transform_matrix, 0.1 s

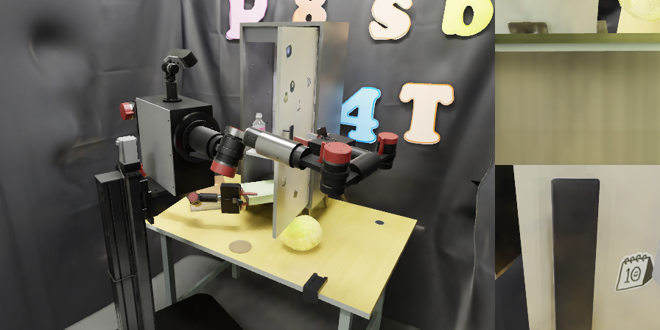R 325 -342 556, -15 99 7, 99 15 0, 69. L 394 28 162, 76 -65 1, 1 0 -100, 40. Camera -550 -1216 902, 55 76 -34, 81 -59 0
right matrix: 0.015 0.988 -0.153 0.325 -0.067 0.154 0.986 -0.342 0.998 -0.004 0.068 0.556; gripper: 0.069
left matrix: -0.653 0.014 0.757 0.394 -0.758 -0.005 -0.653 0.028 -0.006 -1.000 0.014 0.162; gripper: 0.040

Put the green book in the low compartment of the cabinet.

right matrix: 0.015 0.988 -0.152 0.325 -0.067 0.153 0.986 -0.342 0.998 -0.004 0.068 0.556; gripper: 0.070
left matrix: -0.666 -0.011 0.746 0.448 -0.746 0.004 -0.666 0.030 0.005 -1.000 -0.011 0.173; gripper: 0.000
